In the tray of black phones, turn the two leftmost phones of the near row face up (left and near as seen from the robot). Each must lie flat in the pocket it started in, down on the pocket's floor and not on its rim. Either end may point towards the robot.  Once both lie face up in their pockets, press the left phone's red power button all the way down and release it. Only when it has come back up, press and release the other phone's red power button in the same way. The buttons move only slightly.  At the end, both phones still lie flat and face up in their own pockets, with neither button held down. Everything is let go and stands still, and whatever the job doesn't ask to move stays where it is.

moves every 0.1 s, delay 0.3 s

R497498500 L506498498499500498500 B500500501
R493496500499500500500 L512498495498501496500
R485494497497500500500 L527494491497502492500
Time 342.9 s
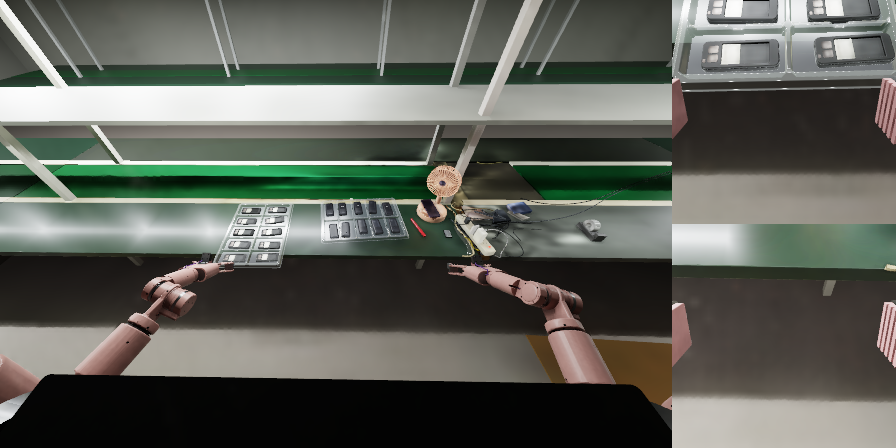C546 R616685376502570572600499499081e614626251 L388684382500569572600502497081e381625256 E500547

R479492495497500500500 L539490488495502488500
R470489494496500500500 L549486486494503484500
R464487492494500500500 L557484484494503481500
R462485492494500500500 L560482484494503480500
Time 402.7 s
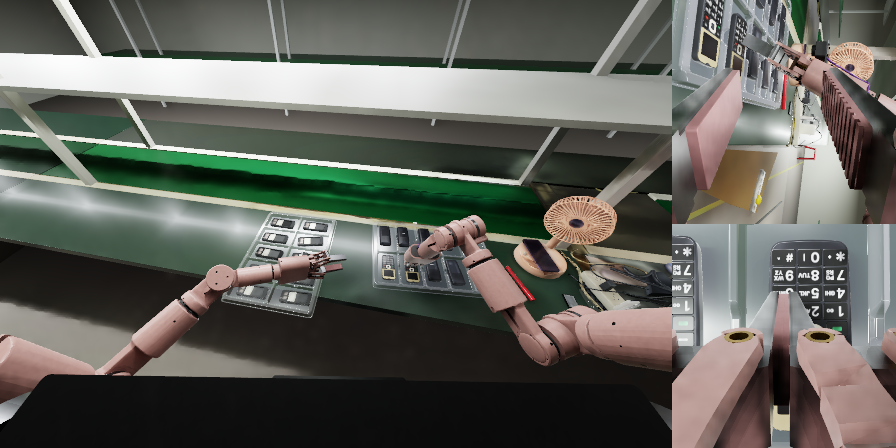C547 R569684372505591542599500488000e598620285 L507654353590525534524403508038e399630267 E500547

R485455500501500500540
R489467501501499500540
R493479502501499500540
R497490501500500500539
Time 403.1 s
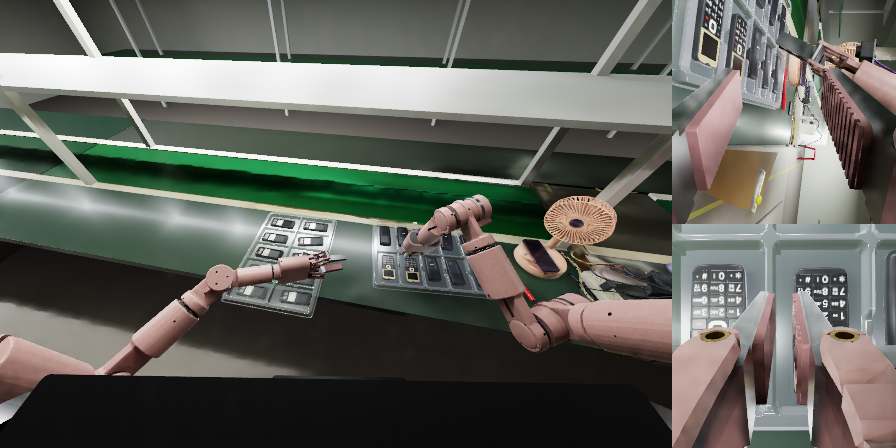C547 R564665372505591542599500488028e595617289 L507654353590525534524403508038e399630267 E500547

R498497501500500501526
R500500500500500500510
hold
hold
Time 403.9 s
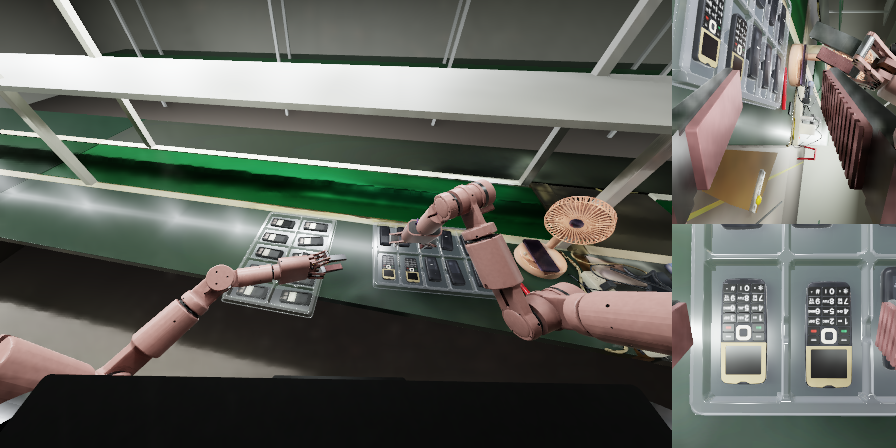C547 R562660372505590542599500489080e593614292 L507654353590525534524403508038e399630267 E500547

hold
hold
hold
hold
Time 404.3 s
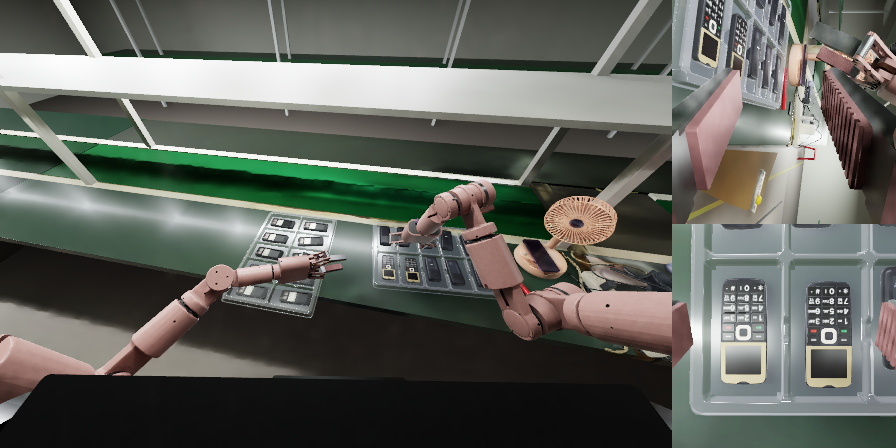C547 R562660372505590542599500489080e593614292 L507654353590525534524403508038e399630267 E500547

hold
hold
hold
hold
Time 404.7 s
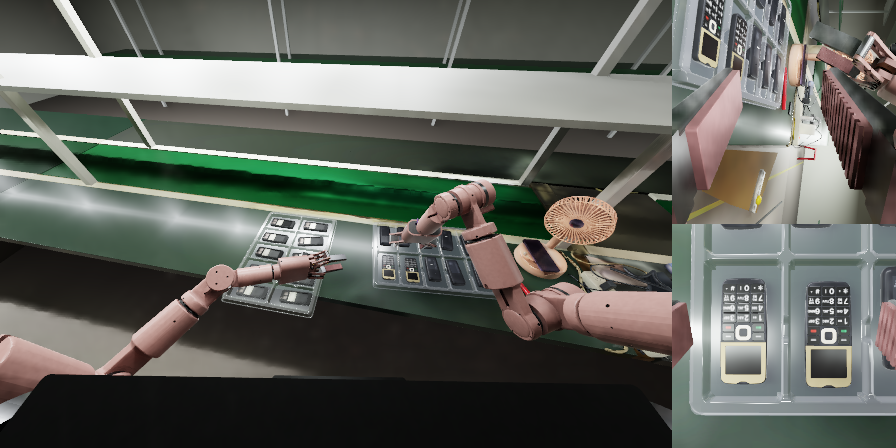C547 R562660372505590542599500489080e593614292 L507654353590525534524403508038e399630267 E500547

done
